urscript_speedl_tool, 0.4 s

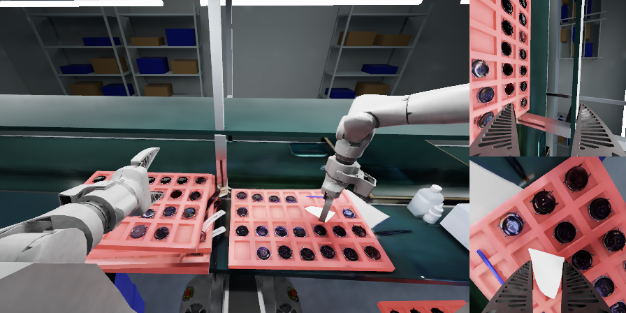R 335 562 474, 0 100 0, -57 0 -82, 56. L -217 327 417, 2 37 93, -1 -93 37, 119. Base. Camera 602, 0 55 84, 100 0 0

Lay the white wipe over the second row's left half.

speedl(in_tool([-0.003, 0.001, -0.053, 0.00, -0.01, 0.00]), a=5) # right
rq_move(142) # right
speedl(in_tool([0.000, 0.000, 0.000, 0.00, 0.00, 0.00]), a=5) # left
rq_move(2) # left
set_base([0.000, 0.000, 0.000])
